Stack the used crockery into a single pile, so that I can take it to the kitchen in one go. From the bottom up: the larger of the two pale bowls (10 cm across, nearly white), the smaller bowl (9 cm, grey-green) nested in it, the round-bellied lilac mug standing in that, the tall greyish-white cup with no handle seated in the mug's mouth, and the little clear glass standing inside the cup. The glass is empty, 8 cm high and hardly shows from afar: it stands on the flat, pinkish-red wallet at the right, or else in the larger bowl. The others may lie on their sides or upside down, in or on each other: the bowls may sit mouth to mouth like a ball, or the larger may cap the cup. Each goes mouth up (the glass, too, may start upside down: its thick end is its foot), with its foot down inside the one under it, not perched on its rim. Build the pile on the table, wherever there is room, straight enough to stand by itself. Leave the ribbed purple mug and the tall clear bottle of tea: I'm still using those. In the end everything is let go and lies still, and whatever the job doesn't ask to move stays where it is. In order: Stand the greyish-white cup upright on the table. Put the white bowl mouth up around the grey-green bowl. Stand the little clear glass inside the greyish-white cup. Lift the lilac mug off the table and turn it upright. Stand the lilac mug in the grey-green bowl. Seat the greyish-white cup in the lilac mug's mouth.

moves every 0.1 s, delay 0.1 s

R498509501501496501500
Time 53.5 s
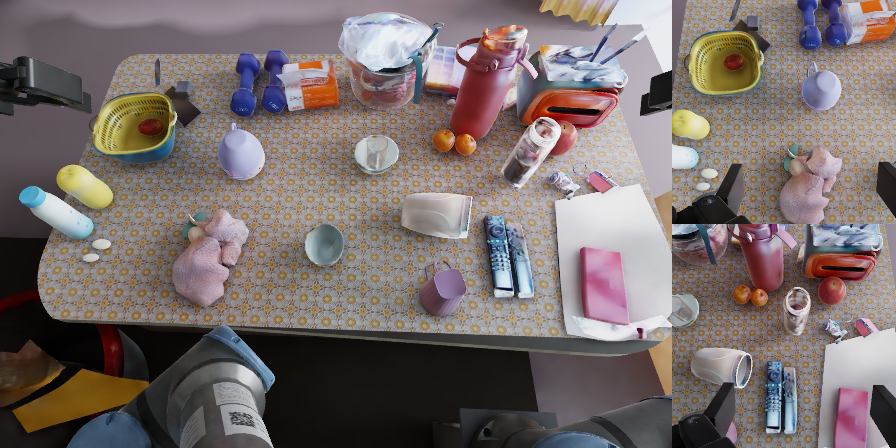C565 R593581321504587549600499494087 L420584329503588547600497499088

R495517502501491501500
R489538503503480503488
R485551504504472503488
R482567505505465505479
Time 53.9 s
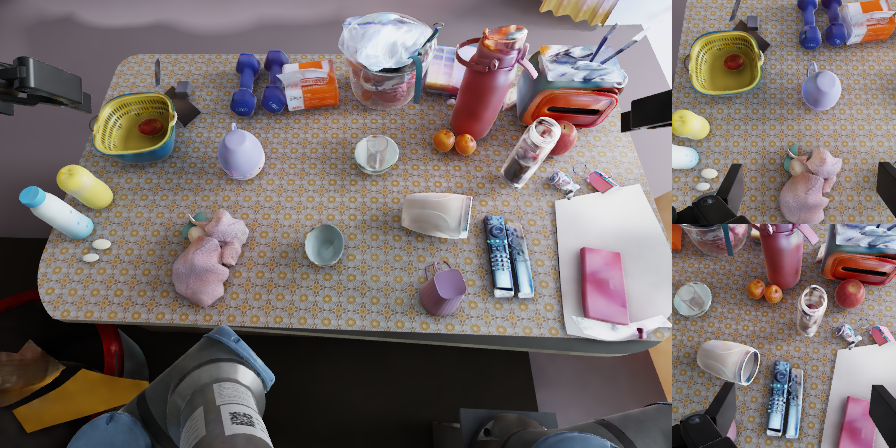C565 R590590322494586550599501510080 L420584329503588547600497499088

R480571507505463505490
R479576507504461505481
R479575506505461505490
R480575505505461505480
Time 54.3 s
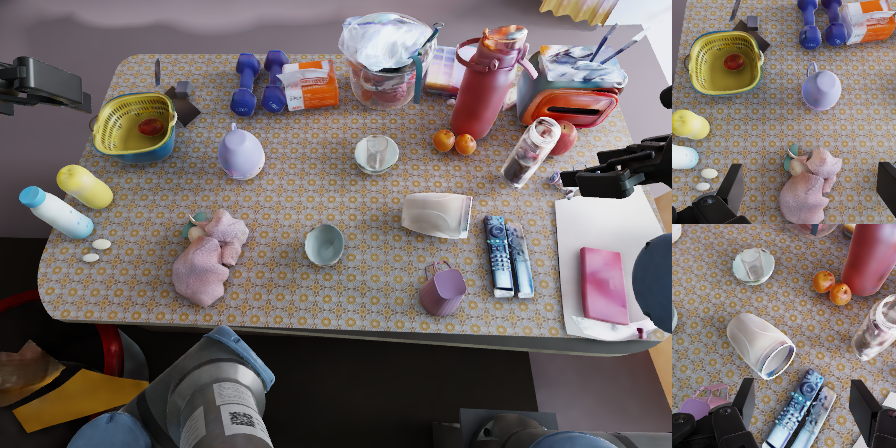C565 R582620324462581543580506560055 L420584329503588547600497499088

R480575505505461505489
R481573505505462505482
R481572504505463505491
R485562503504468505492
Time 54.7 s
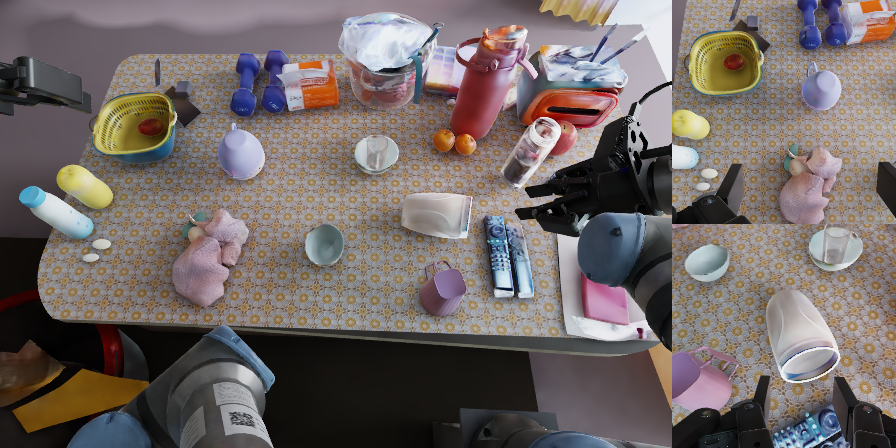C565 R575643325442577527547505588040 L420584329503588547600497499088

R488553502504473504500
R494534502502482503500
R496524500502488501500
R498510500501494500500
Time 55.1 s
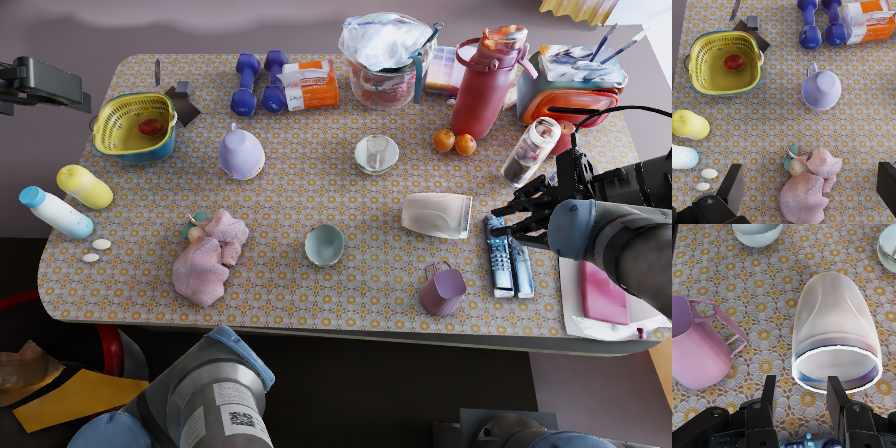C565 R571661326432573510517503598035 L420584329503588547600497499088

R499505500
hold
hold
hold
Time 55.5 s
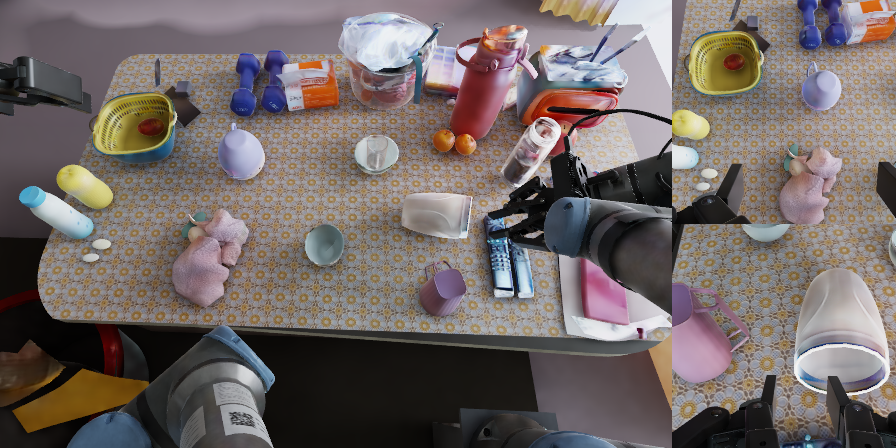C565 R571663326432573508513502599035 L420584329503588547600497499088

hold
R496505501
R491510501
R482519503499500501500
R477524503
R476526503
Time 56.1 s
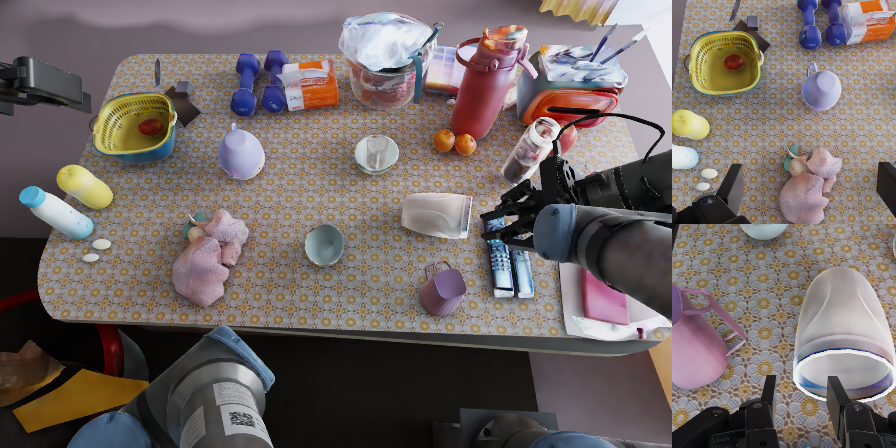C565 R566669327431572507513503599035 L420584329503588547600497499088

R478523502
R484517502
R488513501
R494506500500500500475
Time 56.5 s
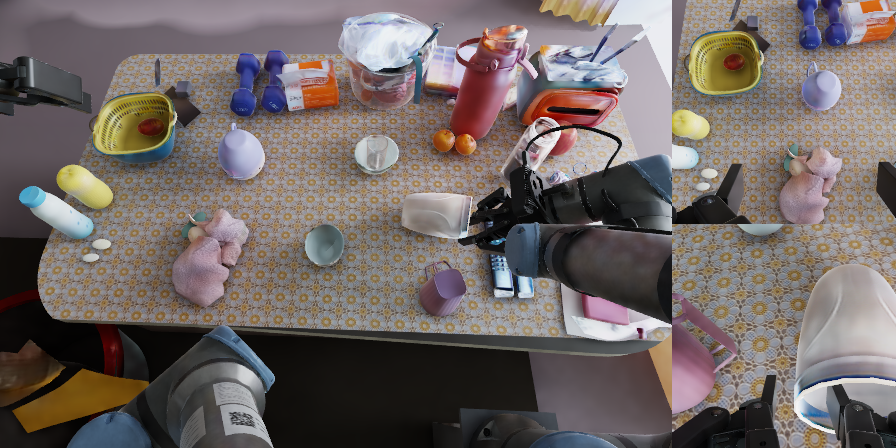C565 R560675327431572507513503599035 L420584329503588547600497499088

R497503500500500500475
R500500500500500500468
R500499500501500500485
R500499500501500500489
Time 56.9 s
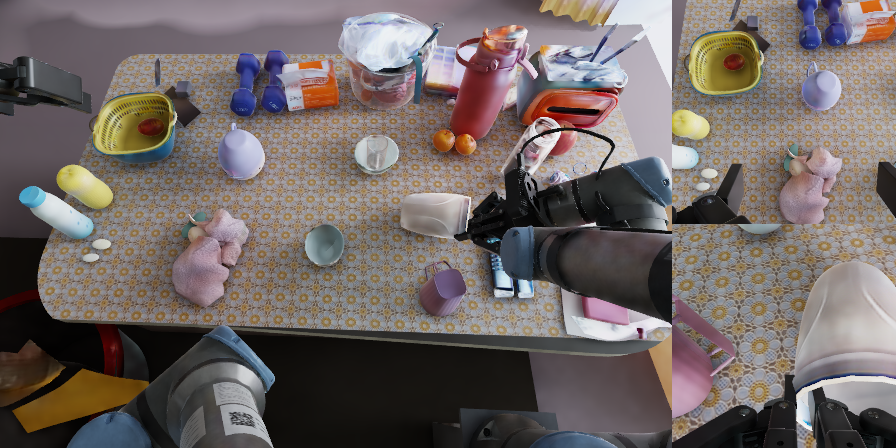C565 R559676327431572507513504599009 L420584329503588547600497499088

R501499500500500500492
R501490500500500500491
R500481500500500500491
R500466500499500494491
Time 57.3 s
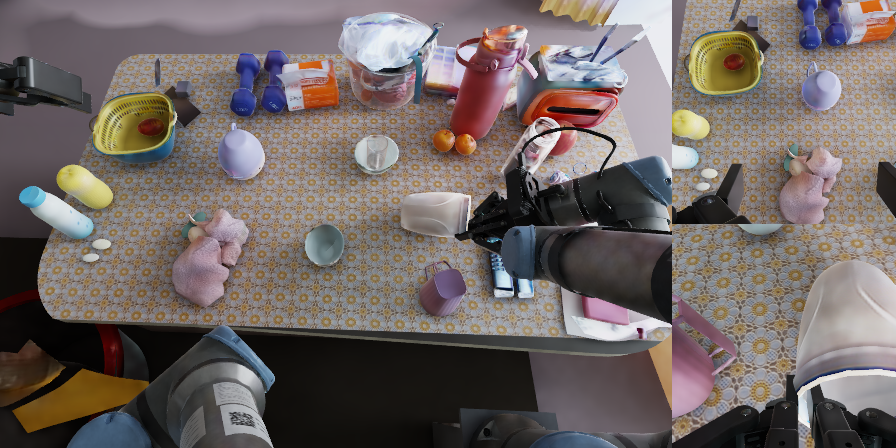C565 R559675327431572507513504599008 L420584329503588547600497499088

R501459501497500488491
R502458501494499475491
R502465500491499467491
R502470500490499461491
